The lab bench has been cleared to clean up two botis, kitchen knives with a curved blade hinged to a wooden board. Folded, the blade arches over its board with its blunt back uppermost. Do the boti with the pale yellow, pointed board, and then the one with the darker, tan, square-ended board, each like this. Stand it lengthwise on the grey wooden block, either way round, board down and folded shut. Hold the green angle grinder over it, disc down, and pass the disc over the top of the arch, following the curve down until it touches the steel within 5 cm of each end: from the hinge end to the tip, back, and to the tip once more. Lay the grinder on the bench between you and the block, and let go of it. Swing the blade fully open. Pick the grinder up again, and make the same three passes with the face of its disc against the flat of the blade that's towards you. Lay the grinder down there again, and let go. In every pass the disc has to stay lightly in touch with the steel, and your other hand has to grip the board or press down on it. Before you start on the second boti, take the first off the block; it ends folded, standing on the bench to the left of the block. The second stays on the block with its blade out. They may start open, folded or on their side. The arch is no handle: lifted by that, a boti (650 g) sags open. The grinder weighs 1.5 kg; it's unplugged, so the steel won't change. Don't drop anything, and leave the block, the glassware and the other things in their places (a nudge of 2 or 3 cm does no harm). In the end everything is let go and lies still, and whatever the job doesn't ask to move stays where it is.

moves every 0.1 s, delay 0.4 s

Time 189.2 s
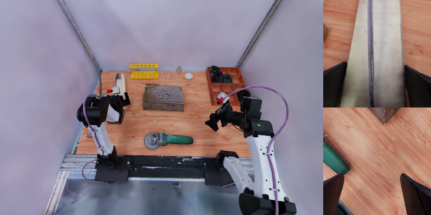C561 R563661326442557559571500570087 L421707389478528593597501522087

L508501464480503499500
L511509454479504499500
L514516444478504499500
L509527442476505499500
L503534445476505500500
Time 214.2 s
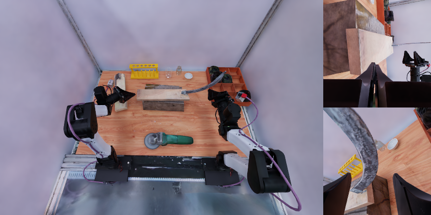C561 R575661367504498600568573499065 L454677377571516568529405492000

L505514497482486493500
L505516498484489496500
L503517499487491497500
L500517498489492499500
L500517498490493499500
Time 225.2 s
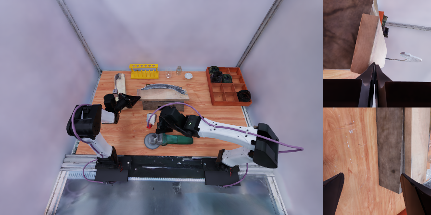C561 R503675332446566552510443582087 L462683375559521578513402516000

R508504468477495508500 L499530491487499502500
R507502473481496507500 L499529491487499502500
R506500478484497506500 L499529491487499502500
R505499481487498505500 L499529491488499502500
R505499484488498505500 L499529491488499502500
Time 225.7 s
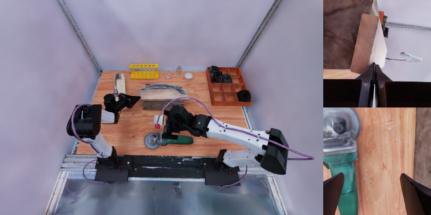C561 R507680318436573525508473596087 L462683375559521578513402516000

R505498488490499504500 L499529491488499502500
R505498489491499504500 L499530491487499502500
R505497489492499504500 L499530491487499502500
R505497489492499504500 L499530491487499502500
R504496492494500503500 L499529491487499502500
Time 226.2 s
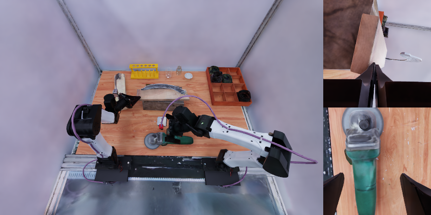C561 R509681311432573510505490599087 L462683375559521578513402516000

R503495496496500503500 L499529491487499502500
R503496498497500502500 L499529491488499502500
R503496499 L499529491488499502500
R503496500 L499529491488499502500
R503496500 L499530491487499502500
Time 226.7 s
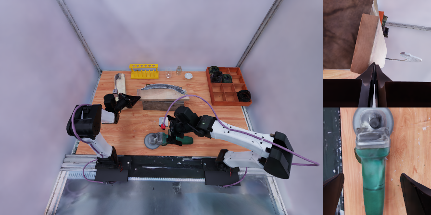C561 R509682308430571504503498600087 L462683375559521578513402516000

R503496500 L499530491487499502500
R502497499 L499530491487499502500
R501498499 L499529491487499502500
L499529491488499502500
L499529491488499502500
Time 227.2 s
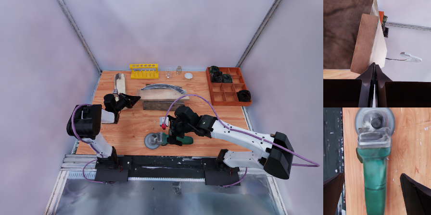C561 R510682308429571502503500600087 L462683375559521578513402516000

L499529491488499502500
L499530491487499502500
R501515501 L499530491487499502500
R502529502 L499530491487499502500
R503543502 L499529491487499502500
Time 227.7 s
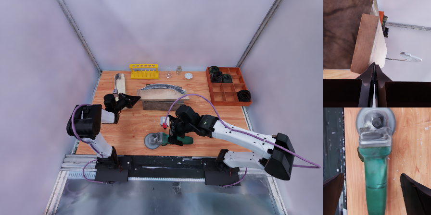C561 R510681307429570502503501600087 L462683375559521578513402516000

R500545505 L499529491487499502500
R494530507503500503500 L499529491488499502500
R491523509504499505500 L499529491488499502500
R488518510505499506500 L499529491488499502500
R490514509505499505500 L499530491487499502500
R492517507504499503500 L499530491487499502500
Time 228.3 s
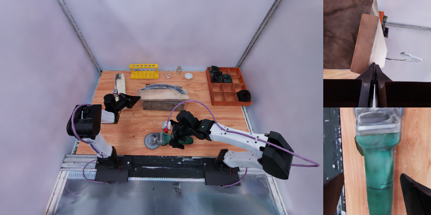C561 R514695306432573500505504600087 L462683375559521578513402516000

R492513507504499504500 L499530491487499502500
R492512507504499504500 L499529491487499502500
R494513505503499503500 L499529491487499502500
R493510505503499503500 L499529491488499502500
R493507505503499503500 L499529491488499502500
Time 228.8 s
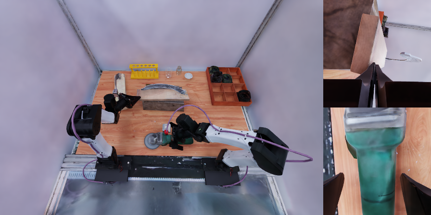C561 R513703306431572501505504600087 L462683375559521578513402516000

R494507505503499502500 L499529491488499502500
R495507504503499502500 L499530491487499502500
R496506504503499502500 L499530491487499502500
R496507503502499502500 L499530491487499502500
R496508503502499502500 L499529491487499502500
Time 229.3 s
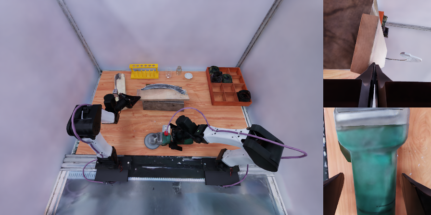C561 R513707307430571501505503600087 L462683375559521578513402516000

R496507504502499502500 L499529491487499502500
R496505503 L499529491488499502500
R496501504502499501500 L499529491488499502500
R497502503 L499529491488499502500
R497502502 L499530491487499502500
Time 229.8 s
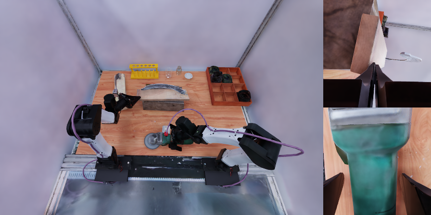C561 R513710307430571502505503600087 L462683375559521578513402516000

R497502502 L499530491487499502500
R497501502 L499530491487499502500
R497501502 L499529491487499502500
R498501501 L499529491487499502500
R498501501 L499529491488499502500
R498502501 L499529491488499502500
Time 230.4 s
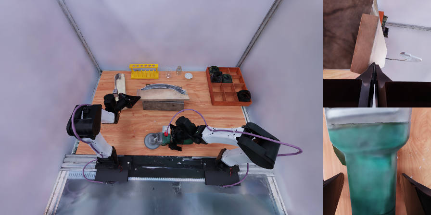C561 R512710307429571502505502600087 L462683375559521578513402516000

R495501501 L499529491488499502500
R492500501 L499530491487499502500
R492500501 L499530491487499502500
R493500501 L499530491487499502500
R494500500 L499529491487499502500
R500500500500500500500 L499529491487499502500
R500500500 L499529491488499502500
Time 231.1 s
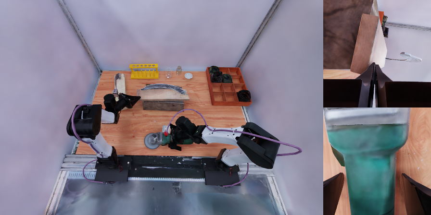C561 R512710308429570503505502600087 L462684375559521578513402516000

L499529491488499502500
L499529491488499502500
R498498499 L499530491487499502500
R497497499 L499530491487499502500
R497497500 L499530491487499502500
R497497500 L499529491487499502500
R497497500 L499529491487499502500
R497497500 L499529491488499502500
R497497500 L499529491488499502500
R497497501 L499529491488499502500
R497497501 L499530491487499502500
R497497501 L499530491487499502500
R497497501 L499530491487499502500
R497497500 L499529491487499502500
R497497500 L499529491487499502500
R497497500 L499529491488499502500
R497497501 L499529491488499502500
R497497501 L499529491488499502500
R498497501 L499529491487499502500
R498497501 L499530491487499502500
R498497501 L499530491487499502500
R498497501 L499529491488499502500
R498497501 L499529491488499502500
R499498500 L499529491487499502500
L499530491487499502500
L499530491487499502500
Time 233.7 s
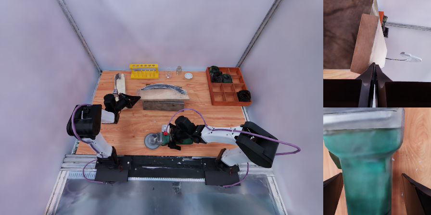C561 R511710309429570503506502600087 L462684375559521578513402516000

L499529491488499502500
R500499500500500500460 L499529491488499502500
R500499500500500500460 L499529491487499502500
R500499500500500500460 L499530491487499502500
R500499503502501500460 L499530491487499502500
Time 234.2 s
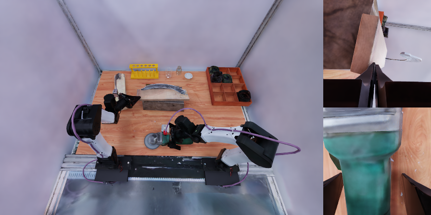C561 R511709309429570503506502600087 L462684375559521578513402516000

R500499503502501500460 L499529491488499502500
R500499502502501500460 L499529491488499502500
R500499502 L499529491488499502500
R500499502 L499530491487499502500
R490483507504500506490 L499530491487499502500
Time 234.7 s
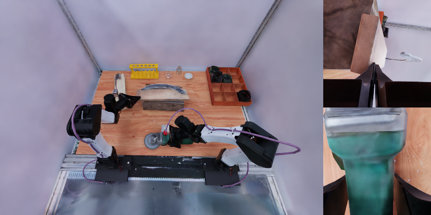C561 R511709308429570501505503600063 L462684375559521578513402516000

R480468511506499511490 L499530491487499502500
R473444515509498517490 L499529491487499502500
R465421519512497522490 L499529491487499502500
R464422519512497522490 L499529491488499502500
R458424520512496525490 L499529491488499502500
R452427522513495528490 L499529491488499502500
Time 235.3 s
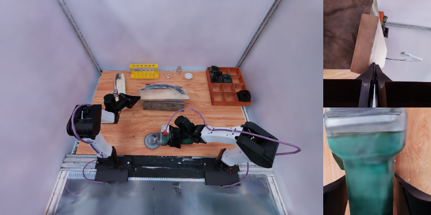C561 R511709308430571502505502600063 L462684375559521578513402516000

R450429523514495529490 L499529491487499502500
R448428524514495530490 L499530491487499502500
R447427525515495531490 L499530491487499502500
R448429524515495530490 L499529491488499502500
R451436522513495529490 L499529491488499502500
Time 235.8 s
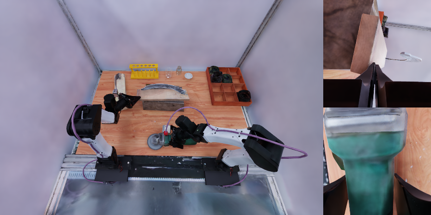C561 R516708307436576502507504600063 L462684375559521578513402516000

R454423518513494529490 L499529491487499502500
R462438513510494524490 L499530491487499502500
R467427512511494523490 L499530491487499502500
R479426507508497516490 L499529491488499502500
R491424503504498508490 L499529491488499502500
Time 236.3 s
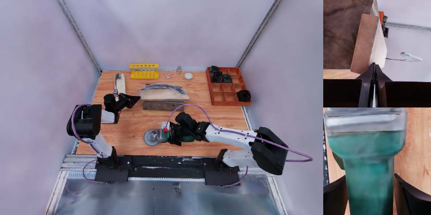C561 R510698310428569506507498600063 L462684375559521578513402516000

R499439501501500502490 L499529491487499502500
R502457500499501499490 L499530491487499502500
R503479500499501497490 L499530491487499502500
R505499499497501495490 L499529491488499502500
R504507501498501495490 L499529491488499502500
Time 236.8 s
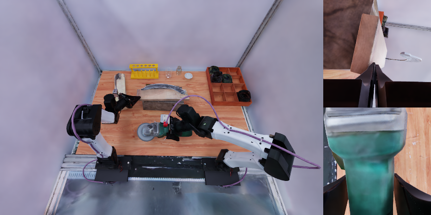C561 R505677311420560506504495600063 L462684375559521578513402516000

R500505504500502497490 L499529491488499502500
R495500509502502499490 L499530491487499502500
R492497512503502500490 L499530491487499502500
R491496513504502501490 L499530491487499502500
R488495513504502503490 L499529491487499502500
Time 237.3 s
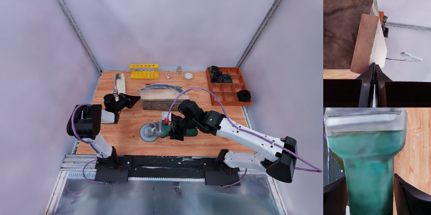C561 R511671308426568502504501600063 L462684375559521578513402516000

R487497514504501503490 L499529491487499502500
R487498513504501503490 L499529491488499502500
R486498514504501504490 L499529491488499502500
R485497514505501504490 L499529491488499502500
R485497515505501504490 L499530491487499502500
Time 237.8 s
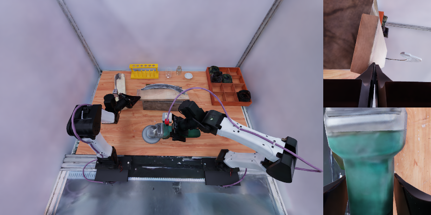C561 R513672306430571501505503600063 L462684375559521578513402516000

R485497514505501504490 L499530491487499502500
R486495513505501505490 L499530491487499502500
R487493511505501506490 L499529491487499502500
R490491508505500506490 L499529491487499502500
R492492506504500505490 L499529491488499502500
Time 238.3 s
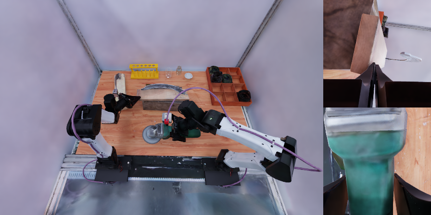C561 R513673307431572501505504600063 L462684375559521578513402516000

R494494504503500504490 L499529491488499502500
R496495503502500503490 L499529491488499502500
R496496503502500503490 L499530491487499502500
R496484511502505503490 L499530491487499502500
R496473520503511504490 L499530491487499502500
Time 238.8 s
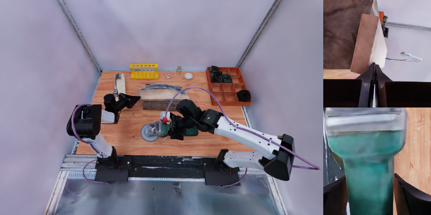C561 R511672309429571503506501600063 L462684375559521578513402516000

R497456532504519504490 L499529491487499502500
R498445540504524504490 L499529491487499502500
R501443546503529503490 L499529491488499502500
R504448549502531502490 L499529491488499502500
R508459547500533500490 L499529491488499502500
R511468544499533499490 L499529491487499502500
R512476543499534498490 L499530491487499502500
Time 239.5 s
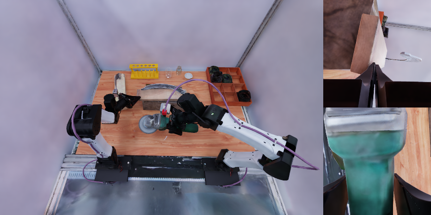C561 R509660315428567515519499598063 L462684375559521578513402516000

R513479543500534498490 L499530491487499502500
R513481544501535499490 L499529491488499502500
R514482546503536500490 L499529491488499502500
R515486546504537500490 L499529491487499502500
R516489546504538500490 L499530491487499502500
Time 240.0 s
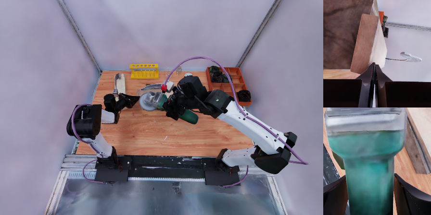C561 R509643329435566537549500587063 L462684375559521578513402516000

R518491545505538499490 L499530491487499502500
R519493545505538498490 L499529491488499502500
R522495545506537497490 L499529491488499502500
R524495545507536497490 L499529491487499502500
R524494537508529497490 L499530491487499502500
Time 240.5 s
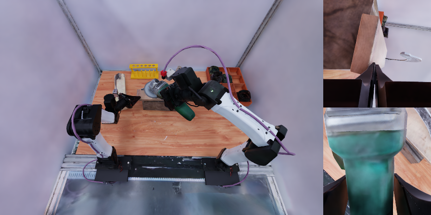C561 R509640339450569552574502567063 L462684375559521578513402516000

R524496535509525496490 L499530491487499502500
R524496531509520496490 L499529491488499502500
R522496530509518495490 L499529491488499502500
R521495529510517495490 L499529491487499502500
R520494529510515495490 L499530491487499502500
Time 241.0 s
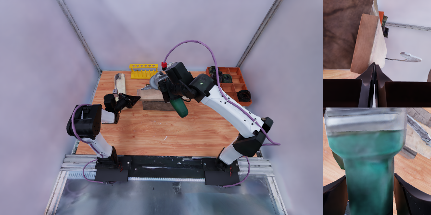C561 R509642349466571561589504545063 L462684375559521578513402516000

R520493528511514496490 L499530491487499502500
R520493528511513496490 L499529491488499502500
R519492529512513497490 L499529491488499502500
R517494529512512496490 L499529491488499502500
R516494527512511496490 L499530491487499502500
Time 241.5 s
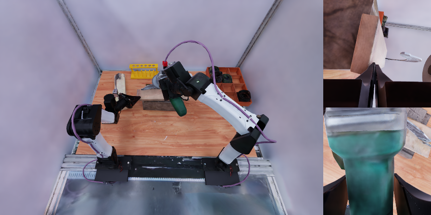C561 R510645352471573562592504539063 L462684375559521578513402516000

R515495524511511496490 L499530491487499502500
R516495522511510495490 L499530491487499502500
R516496521510510495490 L499529491487499502500
R516496521510510495490 L499529491487499502500
R516496521510510495490 L499529491487499502500
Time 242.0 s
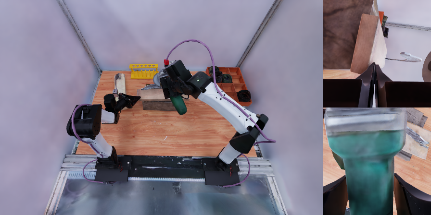C561 R511645355472572563593504537063 L462684375559521578513402516000

R516496520510510495490 L499529491488499502500
R515496519510510495490 L499529491488499502500
R512496517509509496490 L499529491488499502500
R509493515509507497490 L499529491487499502500
R505490513508506499490 L499530491487499502500
R502489512508504501490 L499530491487499502500
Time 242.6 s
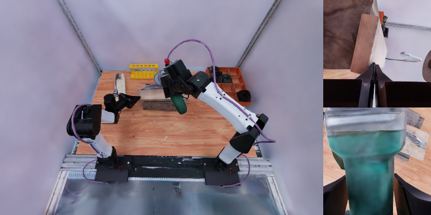C561 R513645356474571565594503535063 L462684375559521578513402516000

R499489510507503502490 L499529491488499502500
R497490509506502503490 L499529491488499502500
R496490507505501503490 L499529491487499502500
R495491506504501504490 L499530491487499502500
R494491506504500504490 L499530491487499502500
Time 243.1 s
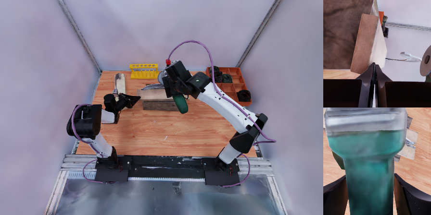C561 R516646358481571568595496530063 L462684375559521578513402516000

R493491505504500504490 L499529491488499502500
R493491505504500504490 L499529491488499502500
R497493505504501505490 L499529491487499502500
R501495505504503505490 L499530491487499502500
R504496505504504505490 L499530491487499502500
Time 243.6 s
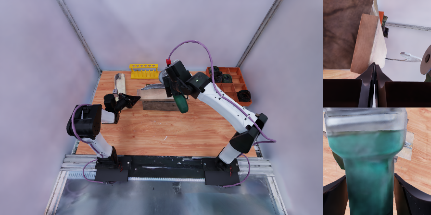C561 R517646359483570570596495529063 L462684375559521578513402516000

R508496504503506505490 L499529491488499502500
R511492503504507506490 L499529491488499502500
R513488504505508507490 L499529491488499502500
R514486503506508508490 L499530491487499502500
R513486503506508508490 L499530491487499502500
R512486503506508508490 L499530491487499502500
R511488503506508507490 L499529491487499502500
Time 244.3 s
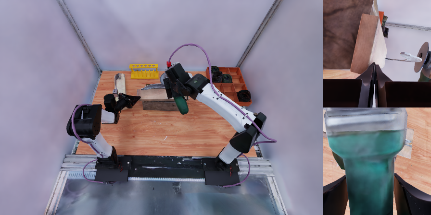C561 R519650360486572568596493526063 L462684375559521578513402516000

R511490503505508507490 L499529491487499502500
R511491503505507506490 L499529491487499502500
R512492502505507506490 L499529491488499502500
R512492502505507505490 L499529491488499502500
R512491502505508505490 L499529491488499502500
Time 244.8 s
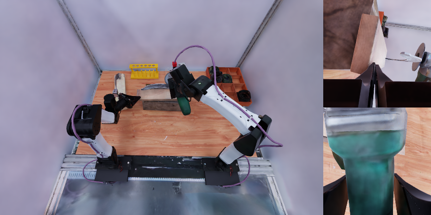C561 R524651359490571570598495519063 L462684375559521578513402516000

R512491502505508505490 L499529491487499502500
R513492502505508505490 L499530491487499502500
R514493501505508504490 L499530491487499502500
R515494501505508504490 L499529491487499502500
R514494501505508503490 L499529491488499502500
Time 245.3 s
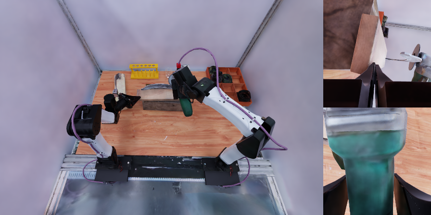C561 R528653359493571570599496514063 L462684375559521578513402516000

R514495502505508504490 L499529491488499502500
R514495502505508503490 L499529491488499502500
R512494503505507503490 L499530491487499502500
R512495503505507503490 L499530491487499502500
R511496503505507503490 L499530491487499502500
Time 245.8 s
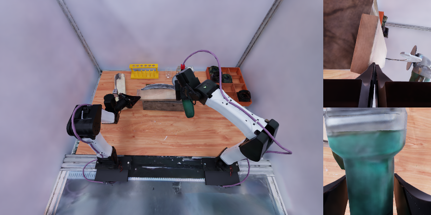C561 R532654358497570571600496508063 L462684375559521578513402516000

R512498502505507503490 L499529491487499502500
R513500502504507503490 L499529491487499502500
R514501502504508502490 L499529491487499502500
R514500503505508502490 L499529491488499502500
R513500503505508502490 L499529491488499502500
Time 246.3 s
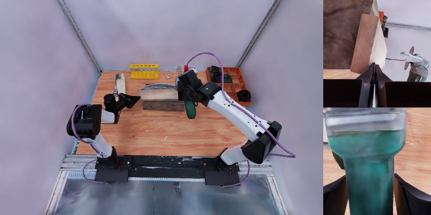C561 R535656357500570571600496504063 L462684375559521578513402516000

R513500503505507502490 L499529491488499502500
R513500503505508502490 L499529491487499502500
R514500504505508502490 L499530491487499502500
R514500503505508502490 L499530491487499502500
R509502503504506502490 L499529491488499502500
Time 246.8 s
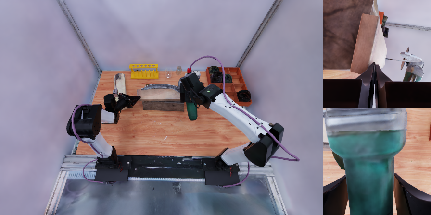C561 R539659356503570571600496499063 L462684375559521578513402516000

R505503502503504501490 L499529491488499502500
R501504501502502501490 L499529491487499502500
R498506501501500502490 L499530491487499502500
R497507500 L499530491487499502500
R495509498500498502490 L499529491488499502500
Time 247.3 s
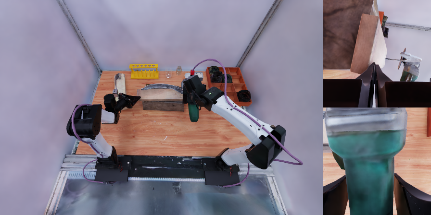C561 R543662356506570571600497495063 L462684375559521578513402516000

R494509497499497502490 L499529491488499502500
R493509497499496502490 L499529491487499502500
R491509496499496503490 L499530491487499502500
R490510496498495503490 L499530491487499502500
R488506497498494502490 L499529491488499502500
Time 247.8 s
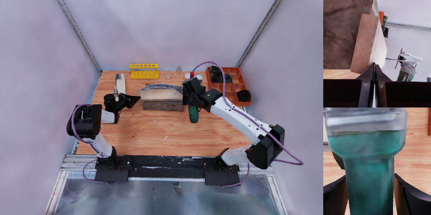C561 R543665355506571571600496495063 L462684375559521578513402516000

R485503497497494502490 L499529491488500502500
R483500498497493502490 L499529491487499502500
R480497498497492502490 L499530491487499502500
R477495498497491502490 L499529491487499502500
R474493499497489502490 L499529491488499502500
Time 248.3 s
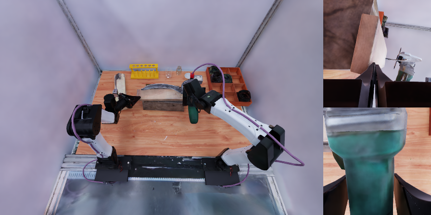C561 R543666355506570571600496495063 L462684375559521578513402516000

R470491499497488502490 L499529491488499502500
R469491500497488502490 L499529491488499502500
R469492500496488502490 L499529491487499502500
R469494499496489502490 L499530491487500502500
R471495499495489501490 L499530491487500502500
R472495498495489501490 L499529491488500502500
R472495498495489501490 L499529491488499502500
R470496498495488502490 L499529491488499502500
